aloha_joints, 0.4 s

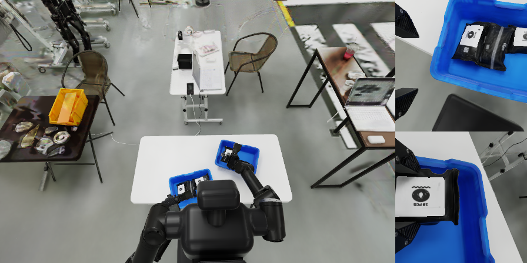R joints -27 -16 30 -65 -68 26 -36, 573 -169 89, 58 2 -81, -31 -92 -24, 66. L joints 30 23 -26 -137 -95 58 -86, 198 230 181, 19 8 -98, -90 -39 -21, 75. Camera -133 47 1540, 55 1 -84, -3 -100 -2
[0.527, 0.406, -0.457, -2.388, -1.655, 1.014, -1.508, 0.73, -0.469, -0.272, 0.524, -1.130, -1.186, 0.451, -0.620, 0.64]

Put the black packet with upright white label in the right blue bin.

[0.527, 0.406, -0.457, -2.388, -1.655, 1.014, -1.508, 0.73, -0.568, -0.210, 0.651, -0.859, -1.182, 0.323, -0.516, 0.24]
